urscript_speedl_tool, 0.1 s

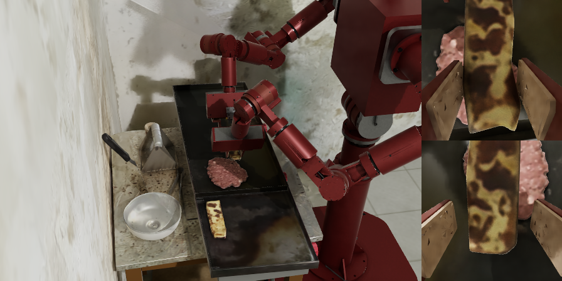R 62 984 1280, 4 91 -42, -100 0 -9, 54. L 69 979 1202, -4 87 49, 100 0 9, 36. Camera 1143, 0 61 79, 100 0 0

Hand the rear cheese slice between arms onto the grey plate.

speedl(in_tool([0.000, 0.000, 0.000, 0.00, 0.00, 0.00]), a=5) # right
rq_move(64) # right
speedl(in_tool([0.000, 0.000, 0.000, 0.00, 0.00, 0.00]), a=5) # left
rq_move(148) # left
